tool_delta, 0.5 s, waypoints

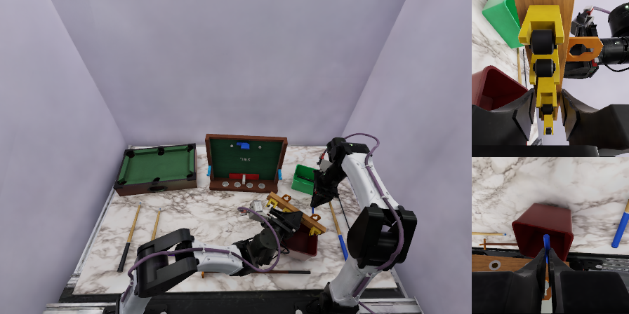R 286 674 409, -22 97 7, 95 23 -20, 6. L 208 669 356, 52 4 85, 26 -96 -11, 32. Camera 840, 1 73 68, 100 -1 0

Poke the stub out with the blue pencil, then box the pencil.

R508499469507515534494 L485495505501499504468
